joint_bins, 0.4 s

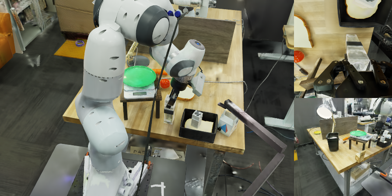R joints -51 11 22 -140 17 143 -129, 420 -181 127, 3 25 -97, -100 10 0, 46. Camera -565 -254 1017, 74 14 -66, 19 -98 0

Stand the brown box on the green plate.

126 123 128 130 129 120 128 233
